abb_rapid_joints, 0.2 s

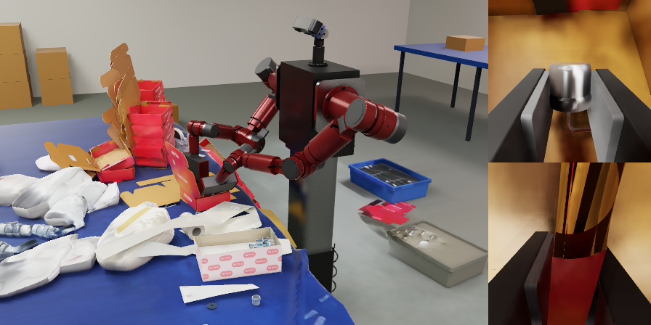R joints 135 -103 59 64 14 -108 19, 412 -273 27, 0 0 -100, -29 96 0, 12. L joints -113 -129 147 -39 -21 41 28, 379 -171 39, 9 -71 -70, -99 -13 0, 21. Camera 903 1675 877, -32 -88 -34, -94 34 0
T_ROB_R: MoveAbsJ [135.4,-103.0,58.6,64.0,14.4,-108.4,18.8], vmax, fine, tool0;
T_ROB_R: g_MoveTo 11.9;
T_ROB_L: MoveAbsJ [-113.3,-128.8,146.7,-38.9,-20.7,40.6,28.1], vmax, fine, tool0;
T_ROB_L: g_MoveTo 20.7;

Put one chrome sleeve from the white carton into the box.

T_ROB_R: g_MoveTo 10.3;
T_ROB_L: MoveAbsJ [-113.4,-128.8,146.7,-38.9,-20.7,40.6,28.1], vmax, fine, tool0;
T_ROB_L: g_MoveTo 33.5;
